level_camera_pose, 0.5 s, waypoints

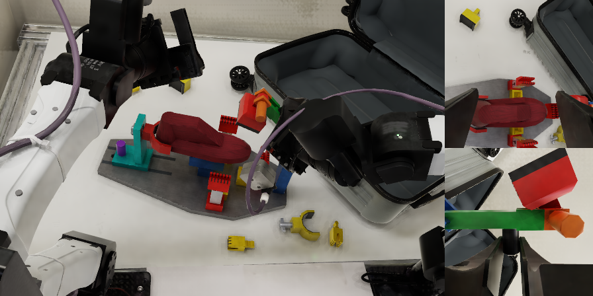R 179 467 496, -34 48 81, -73 -68 9, 17. L -26 436 542, 34 38 86, 87 -48 -13, 86. Camera 710, 10 76 64, 99 -13 0
R545617374466548581427432509017 L494609386534538586587452487086

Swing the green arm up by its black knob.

R552612371444515582482402505000
